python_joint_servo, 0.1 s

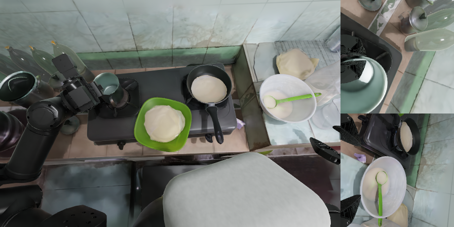R joints 23 -24 -71 -152 5 73 97, 266 -444 385, 74 30 -60, 38 -92 2, 92. L joints -19 61 -9 -117 128 32 87, 486 384 294, 52 25 -82, 50 -87 5, 7. Camera 158 67 911, 33 -1 -95, -2 -100 0
right.servo_j([0.405, -0.420, -1.236, -2.653, 0.093, 1.279, 1.686])
right.gripper.move(0.092)
left.servo_j([-0.340, 1.066, -0.157, -2.051, 2.231, 0.563, 1.525])
left.gripper.move(0.007)

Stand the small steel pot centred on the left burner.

left.servo_j([-0.333, 1.078, -0.165, -2.056, 2.228, 0.547, 1.507])
left.gripper.move(0.000)
